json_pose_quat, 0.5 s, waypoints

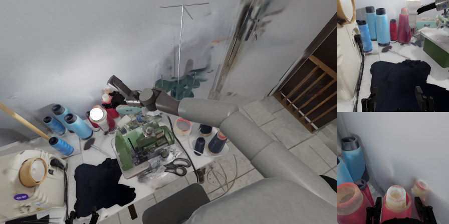R 701 121 137, 64 67 -38, 73 -68 0, 62. L 265 341 107, 93 -25 -26, -26 -97 0, 70. Camera 123 65 815, 47 -23 -85, -44 -90 0
{"right": {"position": [0.701, 0.121, 0.137], "rotation": [0.221, -0.761, -0.330, -0.513], "gripper": 0.062}, "left": {"position": [0.265, 0.341, 0.107], "rotation": [0.080, 0.786, -0.102, 0.604], "gripper": 0.070}}

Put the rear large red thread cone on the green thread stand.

{"right": {"position": [0.702, 0.124, 0.137], "rotation": [0.224, -0.761, -0.331, -0.511], "gripper": 0.036}}
